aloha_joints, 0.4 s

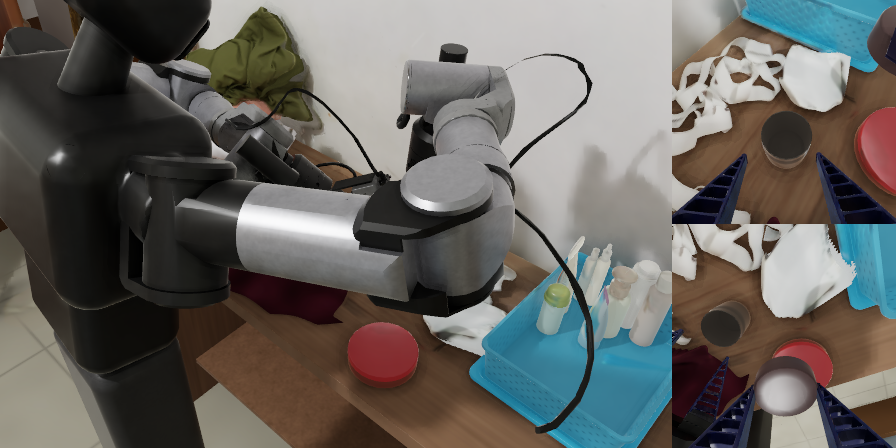R joints -77 -88 55 -111 -104 93 -28, 318 -290 153, 0 1 -100, -27 -96 -1, 53. L joints -70 24 -70 -112 26 64 35, 349 -189 76, 45 -63 -63, -80 -59 2, 63. Camera -229 -708 790, 52 57 -64, 74 -67 0
[-1.226, 0.417, -1.218, -1.959, 0.447, 1.115, 0.613, 0.61, -1.348, -1.528, 0.967, -1.944, -1.814, 1.615, -0.494, 0.51]

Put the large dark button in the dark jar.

[-1.430, 0.353, -1.096, -1.921, 0.772, 1.394, 0.615, 0.42, -1.321, -1.726, 0.925, -1.984, -1.911, 1.628, -0.617, 0.12]
